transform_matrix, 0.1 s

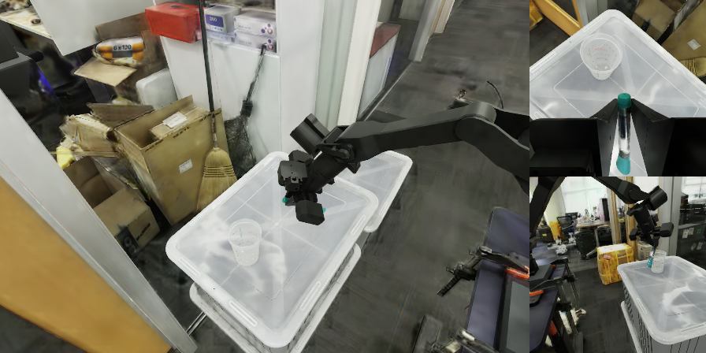R 537 7 196, 49 21 -84, 60 -79 15, 12. Camera 306 399 729, 44 -56 -70, -82 -57 -5
matrix: 0.631 0.600 0.492 0.537 0.582 -0.785 0.211 0.007 0.513 0.154 -0.845 0.196; gripper: 0.012

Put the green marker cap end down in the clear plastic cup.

matrix: 0.572 0.419 0.706 0.570 0.362 -0.900 0.241 0.041 0.736 0.117 -0.666 0.238; gripper: 0.007
